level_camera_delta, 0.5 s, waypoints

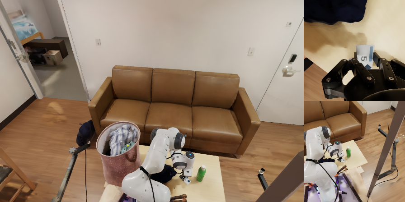R 296 1492 763, 0 100 -2, 80 1 60, 47. Camera 1548, 0 62 78, 100 0 0

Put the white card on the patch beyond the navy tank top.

R515538548501530499487
